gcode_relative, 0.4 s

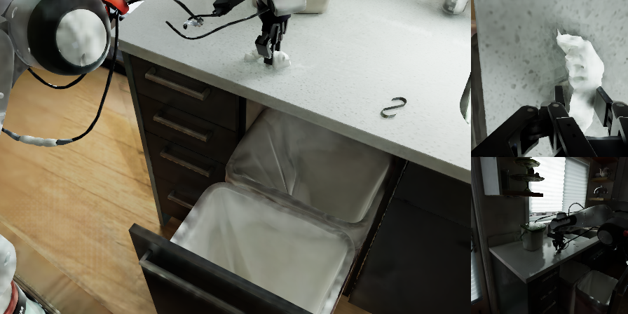R 768 -35 29, 4 0 -100, 98 18 4, 30. Camera -10 -518 783, 50 38 -78, 60 -80 0

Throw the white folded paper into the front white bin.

G91 G1 X-30.3 Y-14.7 Z49.7 A0.0 B0.4 C8.6 S0.3
